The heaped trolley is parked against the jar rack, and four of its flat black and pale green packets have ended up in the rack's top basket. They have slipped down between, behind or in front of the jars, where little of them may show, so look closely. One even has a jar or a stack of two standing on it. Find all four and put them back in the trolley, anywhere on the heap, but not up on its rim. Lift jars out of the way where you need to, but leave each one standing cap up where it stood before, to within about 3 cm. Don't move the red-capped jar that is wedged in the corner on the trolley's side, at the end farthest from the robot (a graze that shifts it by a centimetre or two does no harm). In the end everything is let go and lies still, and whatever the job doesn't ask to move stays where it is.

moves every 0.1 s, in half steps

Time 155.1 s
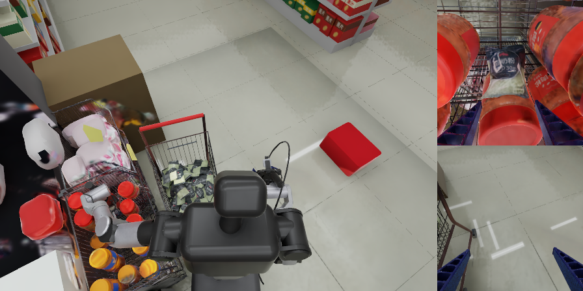C559 R566821403490560579599499514104e576783284 L342847350485599505416490447068e396751301

hold
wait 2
L501504502500500500504
L501508502499500503500
L500510500
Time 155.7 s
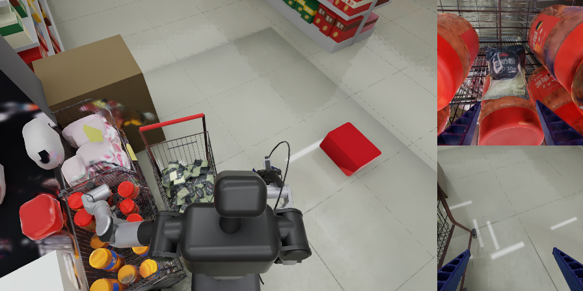C559 R566821403490560579599499514104e576783284 L342848350485599505416489447070e396752301

L501512502
L501512502498502501500
L500510500
L498506501
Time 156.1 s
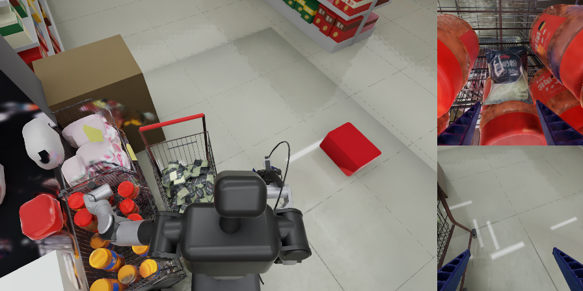C559 R566821403490560579599499514104e576783284 L342850351484599504415489448071e397752303

L497508499
L500510500
L500512500
L500508500
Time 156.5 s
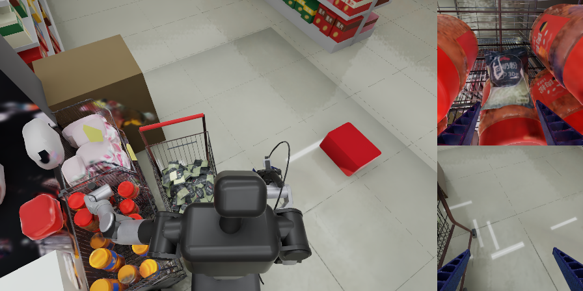C559 R566821403490560579599499514104e576783284 L342852351484599504415489448071e398753305

L500508500
L500510500
L500512500
L500508500
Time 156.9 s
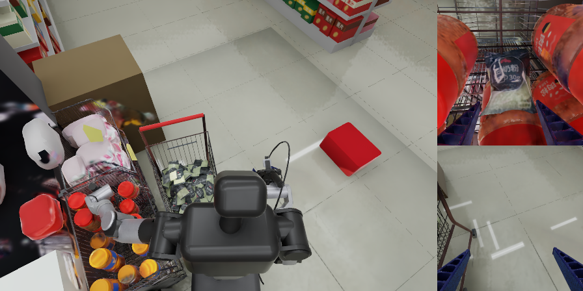C559 R566821403490560579599499514104e576783284 L342854351484599504415489448071e399754307

L497508499
L497510499503500501500
L500510500e503506497
L501510497504502499491
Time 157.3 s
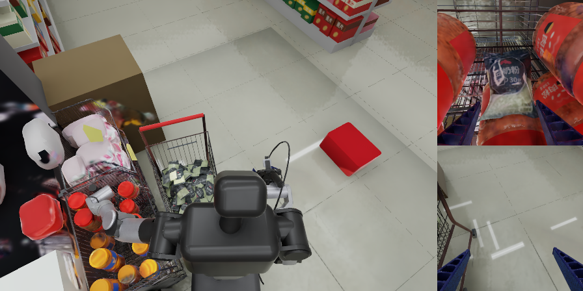C559 R566821403490560579599499514104e576783284 L342856351484599506415489449069e400755308

L499512498504502499491
L497508499504500501495
hold
hold
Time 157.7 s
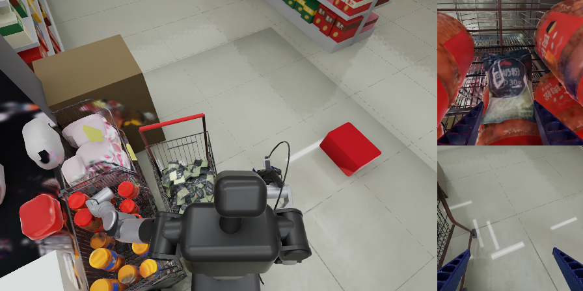C559 R566821403490560579599499514104e576783284 L342857351483598508414490449063e400755308

hold
hold
L499500498499498498471
L499502498500500500471
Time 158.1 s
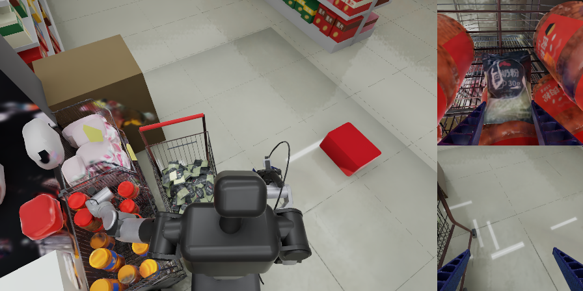C559 R566821403490560579599499514104e576783284 L342857351484598508415490449056e400755308

L501500502500500500478
L499500498500500500479
L499500498500500500479
hold
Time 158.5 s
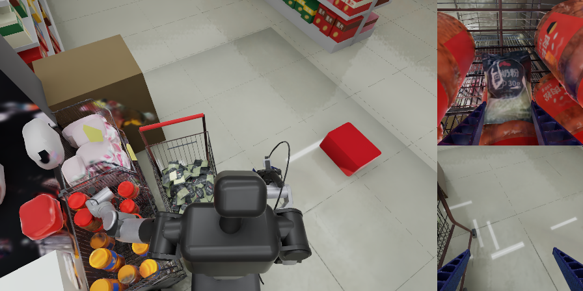C559 R566821403490560579599499514104e576783284 L342857351484598508415490449056e400755307

hold
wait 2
L504478499
L506458498
L505438503
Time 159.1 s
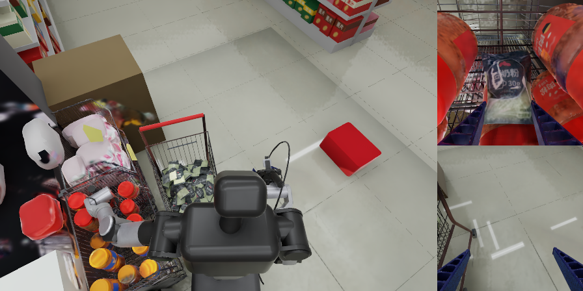C559 R566821403490560579599499514104e576783284 L343853350484598508415490448056e398754302

L508430504
L506414505499502498490
L505404503
L502402506499502498490
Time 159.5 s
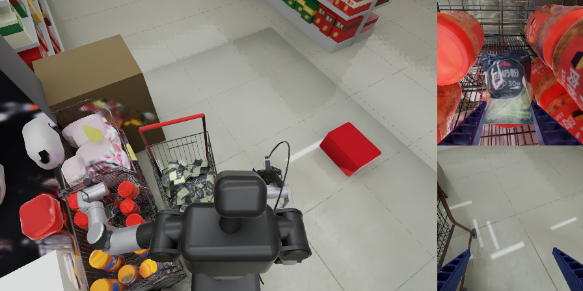C559 R566821403490560579599499514104e576783284 L344834350486599507415491448056e392745292

L505406503
L519424509497502497490
L536444514494502494490
L571468526489500487490
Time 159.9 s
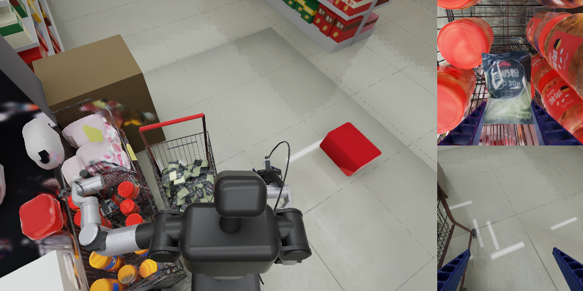C559 R566821403490560579599499514104e576783284 L350820351490599502414493449056e389737292

L596478539486500483490e503508543
L616482547485502480490e509516556
L621480550485502478490
L623484551485502480490
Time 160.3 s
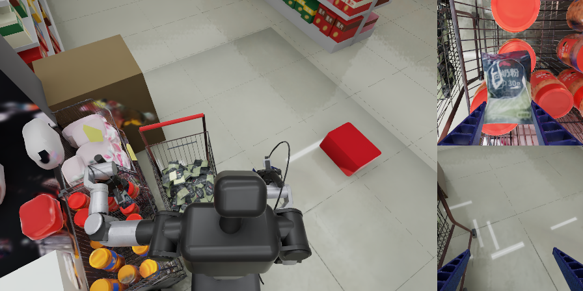C559 R566821403490560579599499514104e576783284 L373816359505599490414499449056e391739302

L623488549486500481490
L622494547488500483490
L621498550491502486490e522504562
L622506547493502490490e524502557
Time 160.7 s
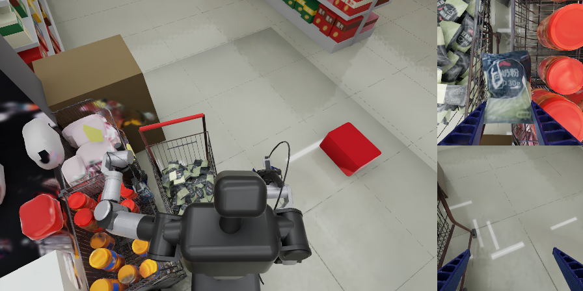C559 R566821403490560579599499514104e576783284 L398816369516597481415504448056e396743315

L618512547494502494490
L619520546496502495490
L618524547
L617528545e543516549
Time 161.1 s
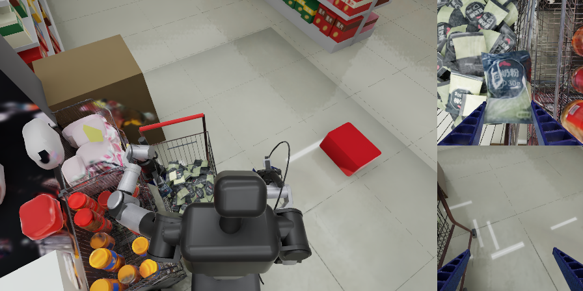C559 R566821403490560579599499514104e576783284 L422821377519596479415505448056e404748326

L618530547e548512552
L615532545503502503490
L615532545
L605534540
